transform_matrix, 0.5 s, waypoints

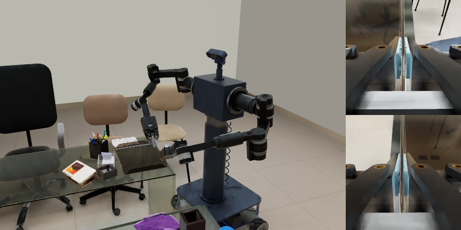R 497 -51 28, 17 76 -63, 98 -21 1, 3. L 532 113 27, -17 -77 -61, -98 21 0, 4. Base. Camera 1311 1465 860, -50 -80 -34, -85 53 0
right matrix: 0.126 0.978 0.167 0.497 0.615 -0.209 0.760 -0.051 0.778 0.007 -0.628 0.028; gripper: 0.003
left matrix: -0.129 -0.978 -0.165 0.532 -0.601 0.210 -0.771 0.113 0.789 0.000 -0.615 0.027; gripper: 0.004
base: 0.000 0.000 0.000

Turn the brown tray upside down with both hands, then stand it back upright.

right matrix: 0.128 0.977 0.168 0.489 0.615 -0.211 0.759 -0.050 0.778 0.006 -0.629 0.044; gripper: 0.000
left matrix: -0.134 -0.978 -0.161 0.524 -0.602 0.209 -0.771 0.115 0.787 -0.007 -0.617 0.043; gripper: 0.000
